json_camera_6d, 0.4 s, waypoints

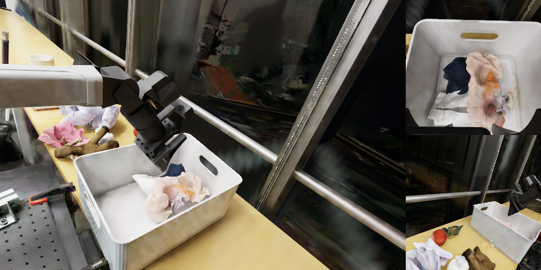R -124 74 579, 26 55 79, 66 50 -56, 56. Camera 560, 22 -84 -49
{"arm": {"position": [-0.124, 0.074, 0.579], "rotation": [0.709, -0.667, 0.230, 0.656, 0.504, -0.562], "gripper": 0.056}}

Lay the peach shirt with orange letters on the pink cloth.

{"arm": {"position": [-0.105, 0.115, 0.631], "rotation": [0.678, -0.724, 0.132, 0.649, 0.504, -0.570], "gripper": 0.055}}
